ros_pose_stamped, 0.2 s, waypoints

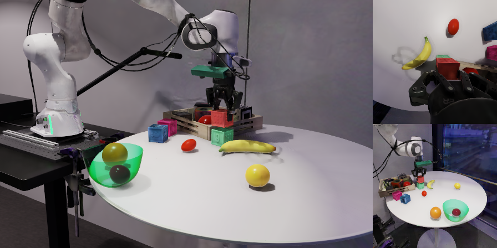R 626 163 98, 0 0 -100, -98 19 0, 53. Camera 1177 -891 375, -54 81 -25, 83 55 0
pose: {position: {x: 0.6258, y: 0.1628, z: 0.0976}, orientation: {x: 0.636, y: -0.772, z: -0.002, w: 0.001}}
gripper: {position: 0.0528}

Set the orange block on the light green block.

pose: {position: {x: 0.6258, y: 0.1637, z: 0.0972}, orientation: {x: 0.637, y: -0.771, z: -0.002, w: 0.001}}
gripper: {position: 0.0124}
